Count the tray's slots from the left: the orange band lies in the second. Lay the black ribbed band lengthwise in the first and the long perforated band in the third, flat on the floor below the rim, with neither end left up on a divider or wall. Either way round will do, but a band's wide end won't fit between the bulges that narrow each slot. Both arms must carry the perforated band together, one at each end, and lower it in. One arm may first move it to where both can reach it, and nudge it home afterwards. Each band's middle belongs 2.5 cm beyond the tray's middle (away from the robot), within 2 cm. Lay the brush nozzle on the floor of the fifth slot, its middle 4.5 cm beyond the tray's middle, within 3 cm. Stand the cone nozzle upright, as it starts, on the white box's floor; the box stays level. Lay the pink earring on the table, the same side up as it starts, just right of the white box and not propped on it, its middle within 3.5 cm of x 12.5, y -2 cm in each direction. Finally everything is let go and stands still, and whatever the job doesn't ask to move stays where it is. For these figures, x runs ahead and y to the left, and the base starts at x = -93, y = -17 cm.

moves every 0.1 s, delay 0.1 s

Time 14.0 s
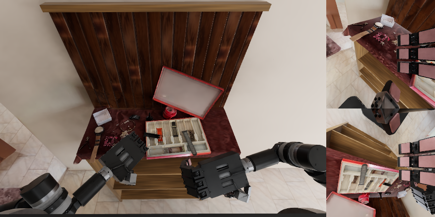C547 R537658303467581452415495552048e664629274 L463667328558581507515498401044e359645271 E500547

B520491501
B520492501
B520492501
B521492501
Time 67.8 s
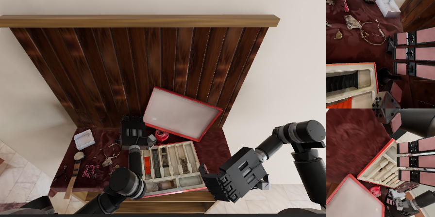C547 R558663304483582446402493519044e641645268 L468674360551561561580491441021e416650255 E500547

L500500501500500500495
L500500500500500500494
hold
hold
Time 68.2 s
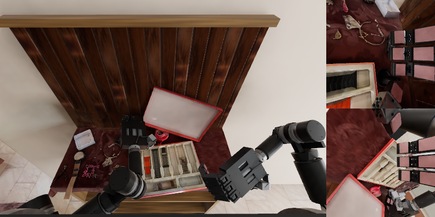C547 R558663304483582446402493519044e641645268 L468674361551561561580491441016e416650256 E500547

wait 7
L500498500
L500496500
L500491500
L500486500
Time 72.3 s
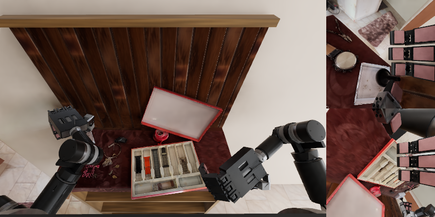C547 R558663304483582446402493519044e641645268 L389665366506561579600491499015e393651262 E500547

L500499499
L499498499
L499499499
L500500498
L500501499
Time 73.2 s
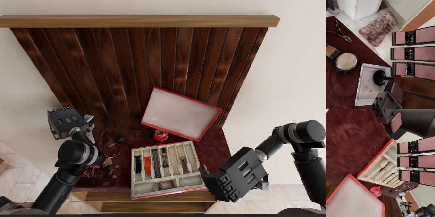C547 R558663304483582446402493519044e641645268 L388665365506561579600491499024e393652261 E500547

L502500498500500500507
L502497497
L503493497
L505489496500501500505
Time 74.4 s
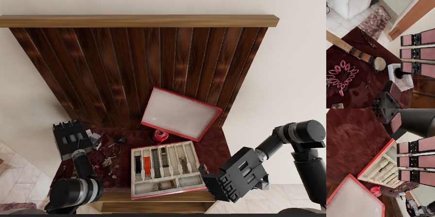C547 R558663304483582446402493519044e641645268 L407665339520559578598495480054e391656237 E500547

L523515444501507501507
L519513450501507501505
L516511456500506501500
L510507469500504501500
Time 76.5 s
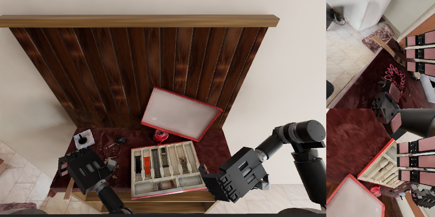C547 R558663304483582446402493519044e641645268 L418677318494561579600509501068e413654228 E500547

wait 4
L500502500499500500500
L500504501
L499506501499499499500
L499507501
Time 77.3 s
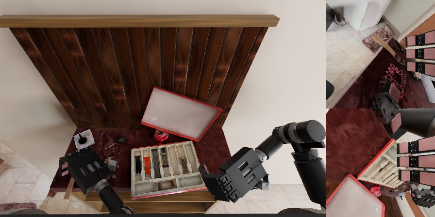C547 R558663304483582446402493519044e641645268 L418678318493563578600508502068e413654229 E500547

L500506501499500500500
L500505500
L500503500499500500495
L500501500499500500495e497501507
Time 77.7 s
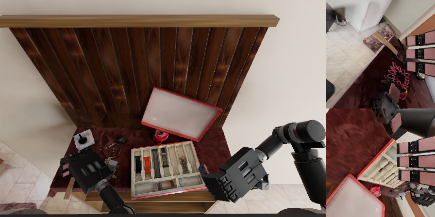C547 R558663304483582446402493519044e641645268 L417680318493564577600508502062e413654230 E500547

L500500500500500500493e496501506
L500500501501500500493
L500501500500500500496
L500500500500500500495
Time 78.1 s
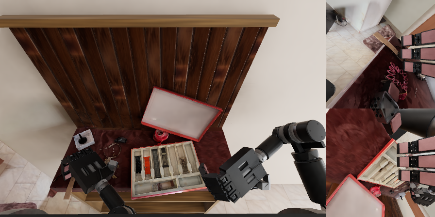C547 R558663304483582446402493519044e641645268 L417680319493564577600508502048e412654231 E500547

hold
hold
hold
hold
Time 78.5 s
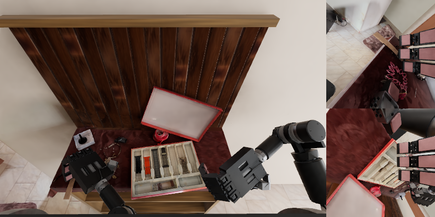C547 R558663304483582446402493519044e641645268 L418680318493563577600508502050e412654231 E500547

hold
L500500500500500500495
L500500500500500500495
hold
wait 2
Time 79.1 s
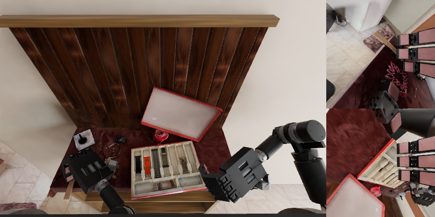C547 R558663304483582446402493519044e641645268 L418680318493563577600508502045e412654231 E500547

L500499500
L500498500
L500494500
L500489500
L500487500
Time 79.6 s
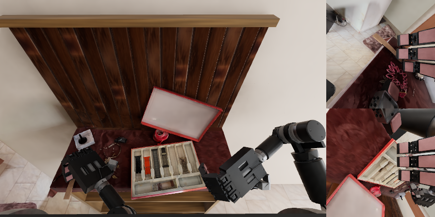C547 R558663304483582446402493519044e641645268 L418677318493563577600508502045e412654231 E500547

L500486500
L500490500
L500493500e497501506
L500496500e497501506
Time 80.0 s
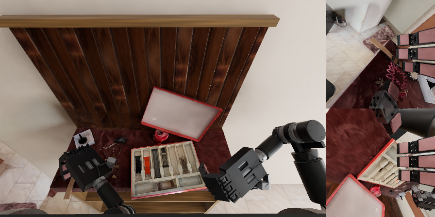C547 R558663304483582446402493519044e641645268 L417673318493564577600508502044e412654231 E500547

hold
hold
hold
L501500503500501500500
L501500506500503500500
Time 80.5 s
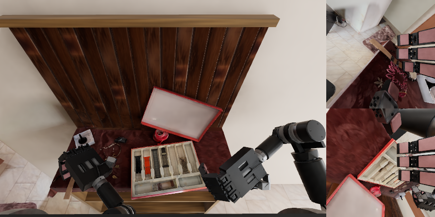C547 R558663304483582446402493519044e641645268 L418673319494563577600508501044e411654232 E500547

L501501512501507500500
L502501517501509500500
L503501521501512500500
L503500525502514499500
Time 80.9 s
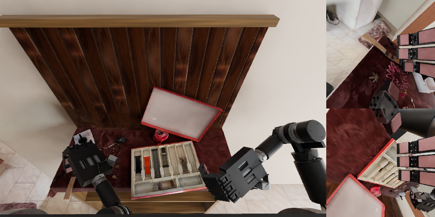C547 R558663304483582446402493519044e641645268 L419673326505562578599508487044e404655233 E500547

L502501526502514499500
L502501527502514500500
L502500527502514500500
L502500526502514500500
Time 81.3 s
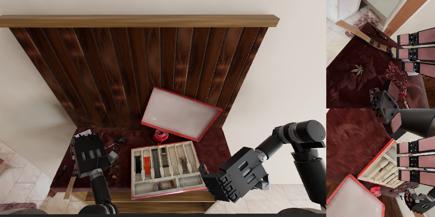C547 R558663304483582446402493519044e641645268 L421673338523560577594507466044e392656236 E500547

L502501526502514500500
L503501527502514499500
L502500527502514499500e470496508
L502500526502514500500e470495508
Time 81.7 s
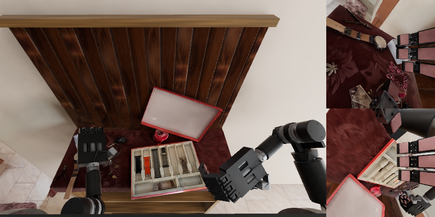C547 R558663304483582446402493519044e641645268 L423674350541557571584507446044e378655241 E500547

L501501526502514499500
L501500526502514499500
L501500522501512500500
L501500519501510500500
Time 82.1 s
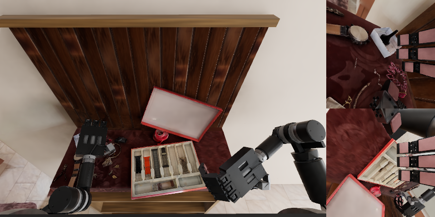C547 R558663304483582446402493519044e641645268 L424674359554555564573507432045e367653245 E500547

L500500514501507500500
L499500509501505500500
L500500504e498500498
Le503502496
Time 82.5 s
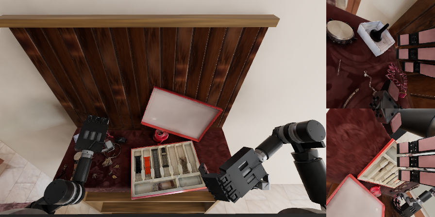C547 R558663304483582446402493519044e641645268 L424674364561554559565508425045e361650249 E500547

hold
hold
hold
L500502501
L499503502
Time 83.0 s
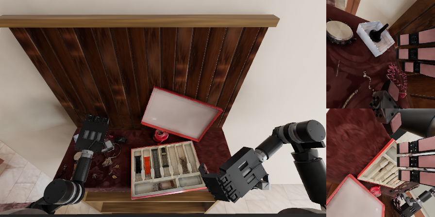C547 R558663304483582446402493519044e641645268 L424675364561554559566508425045e362651248 E500547

L499505503
L499508503
L499509502
L499508502
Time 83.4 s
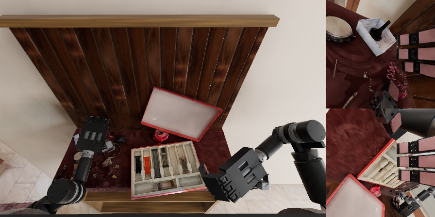C547 R558663304483582446402493519044e641645268 L423678365561554559565508425045e362651248 E500547

L499506502500500500506e506503496
L499504501500500500506e506503494
L500503499500499500508
L500501500500499500509
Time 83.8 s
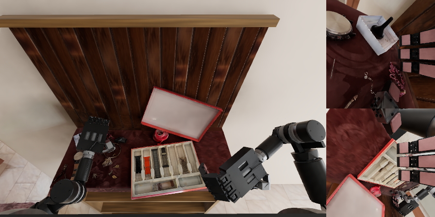C547 R558663304483582446402493519044e641645268 L423679366560554559566508425055e364651247 E500547

L501500500500500500507
L501500499500500500505
hold
hold
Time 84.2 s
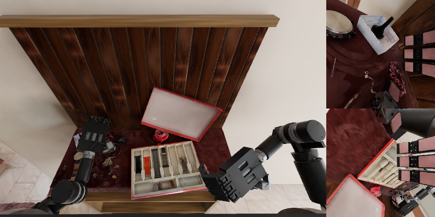C547 R558663304483582446402493519044e641645268 L423679366560554559566508425061e364652247 E500547

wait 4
L500498499
L500495499
L502490499500501500500
L504485498499502501500
L511484496499507503500
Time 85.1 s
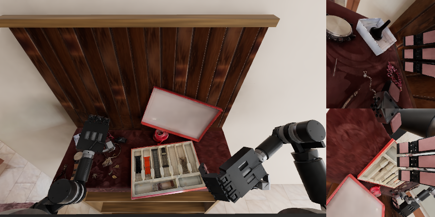C547 R558663304483582446402493519044e641645268 L424675365560555558565509424061e362651247 E500547

L519484494498511505500
L527490494497516508495
L534495494497521509495
L530501495497520508493
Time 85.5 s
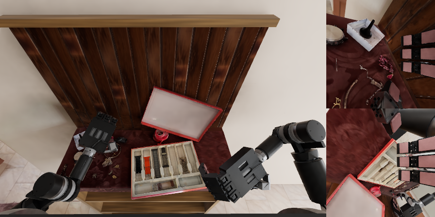C547 R558663304483582446402493519044e641645268 L436671362565564540543511410056e356648252 E500547

L526504497497517507493
L518503500499512506500
L511501501499508504500
L504502500499503502500e499499502
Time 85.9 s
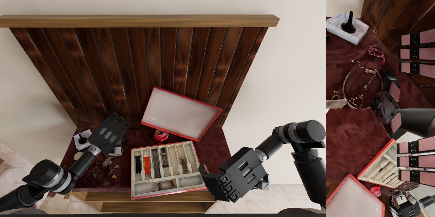C547 R558663304483582446402493519044e641645268 L444673361566571524524511404048e350643260 E500547

Le503503495
hold
hold
hold
